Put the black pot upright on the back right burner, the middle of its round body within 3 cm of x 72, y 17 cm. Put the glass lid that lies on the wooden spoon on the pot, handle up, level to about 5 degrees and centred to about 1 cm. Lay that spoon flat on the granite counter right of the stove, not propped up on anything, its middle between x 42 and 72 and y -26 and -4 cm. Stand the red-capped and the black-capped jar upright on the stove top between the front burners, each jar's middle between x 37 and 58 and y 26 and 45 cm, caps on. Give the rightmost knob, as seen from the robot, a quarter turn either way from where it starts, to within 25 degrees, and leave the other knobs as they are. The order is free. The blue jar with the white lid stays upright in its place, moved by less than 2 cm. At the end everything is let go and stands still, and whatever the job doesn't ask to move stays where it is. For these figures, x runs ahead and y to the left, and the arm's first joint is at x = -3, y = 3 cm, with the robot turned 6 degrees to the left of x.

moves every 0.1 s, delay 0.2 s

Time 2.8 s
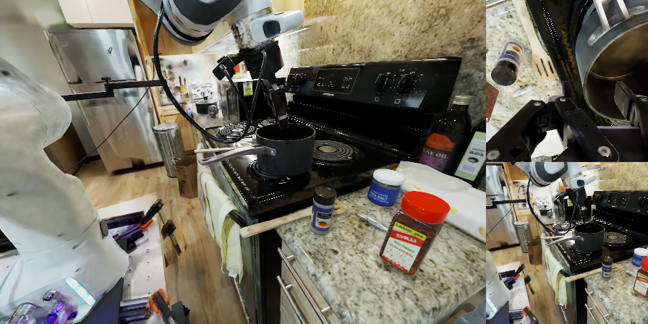C526 R522534360529595508495493600049e401431308

R504499498
R504499499
R503499499
hold
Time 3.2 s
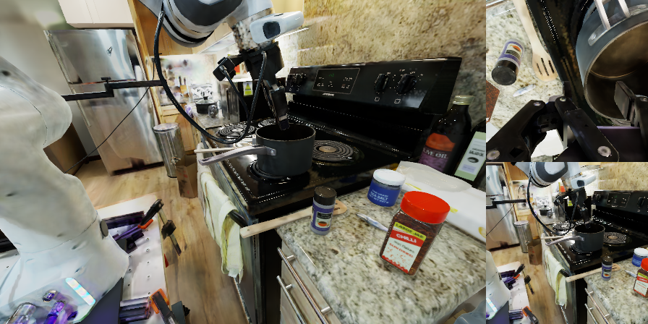C526 R522534360530595507496494600049e401431309

hold
hold
hold
hold
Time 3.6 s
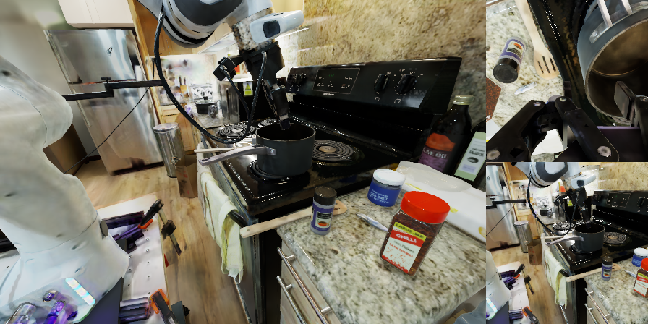C526 R523534360531595506496495600049e402431309

R505514502
R509528503
R513542504
R510538502
R511541502
R511539503
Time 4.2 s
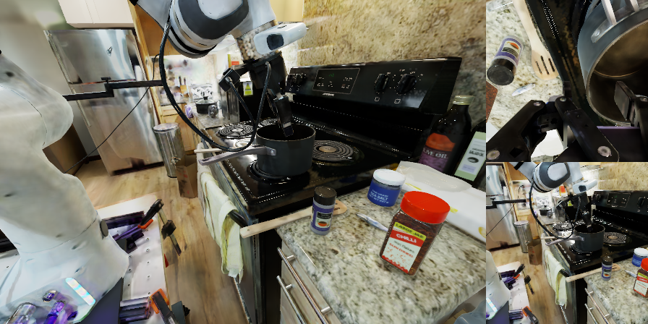C526 R525540360531595506496494600049e406430311

R509531502
R506523502
R505515501
R504507501
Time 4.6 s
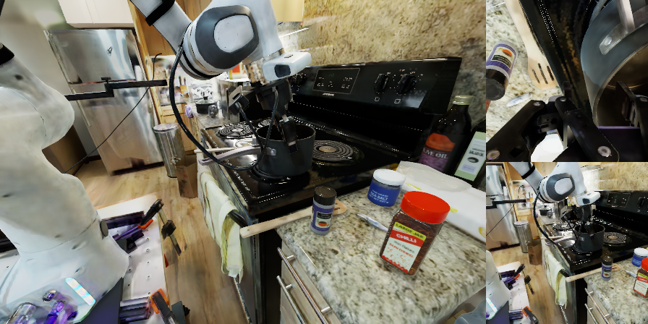C526 R528551361531595506496495600049e416430315

R503503501
R502500501
R502499500
R502499500500500500460
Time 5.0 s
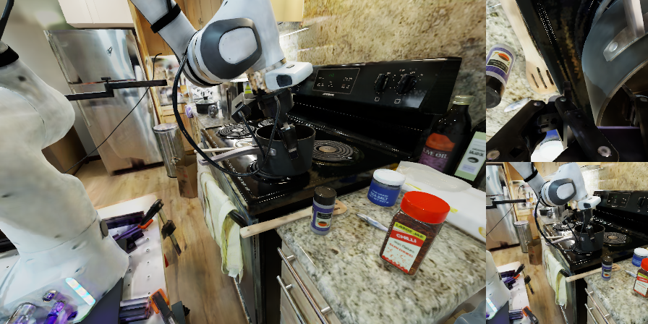C526 R529554361530595506496494600049e420431316

R502499500500500500460
R501499500500500500460
R501500500500500500466
R500500500500500500476
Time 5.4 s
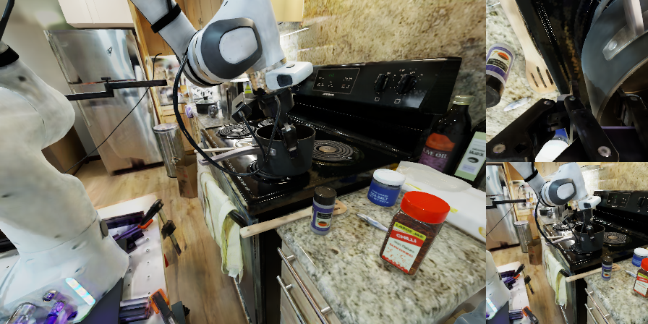C526 R529554361531595507496494600030e420431316

R500500500500500500486
R500500499500500500495
R499500499500500500495
R499500499500500500495
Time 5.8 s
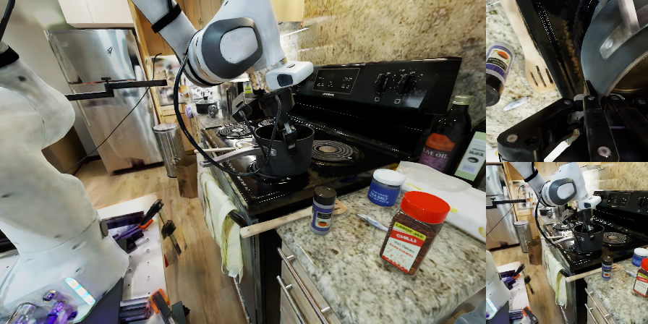C526 R529554361531595507496494600006e420431316

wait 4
R499480499
R499460499
R499460499
R500462501
R502467503
